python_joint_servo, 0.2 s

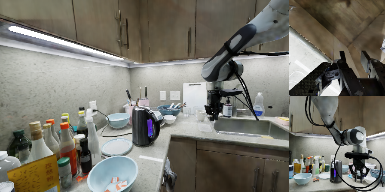R joints -9 0 -20 -128 1 128 -16, 454 -246 180, -3 1 -100, 21 98 1, 32. Camera 169 468 426, 80 -59 -15, -60 -80 -4
arm.servo_j([-0.150, 0.006, -0.350, -2.242, 0.017, 2.226, -0.278])
arm.gripper.move(0.032)

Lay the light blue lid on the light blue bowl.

arm.servo_j([-0.074, -0.089, -0.253, -2.332, -0.011, 2.262, 0.079])
arm.gripper.move(0.031)
